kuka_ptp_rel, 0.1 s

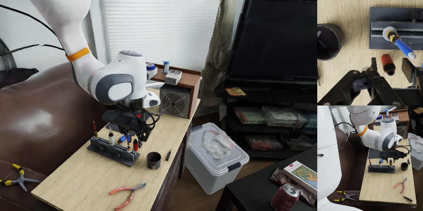R joints -7 32 -6 -131 14 162 -24, 499 -141 260, 0 0 -100, 4 100 0, 45. Camera 45 -392 744, 81 29 -52, 36 -93 4

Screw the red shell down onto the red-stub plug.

; hold
